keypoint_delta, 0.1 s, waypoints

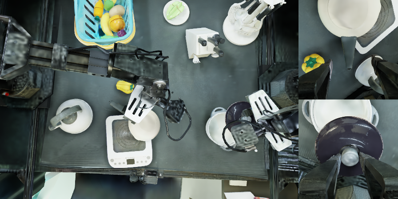R 296 574 -2, -9 100 -4, -42 0 91, 26. L -48 589 39, -29 92 -27, -43 -37 -82, 60. Camera 706, 0 99 10, 100 0 0

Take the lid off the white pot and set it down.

R515501548488501516509501494 L502497503501500499500500499
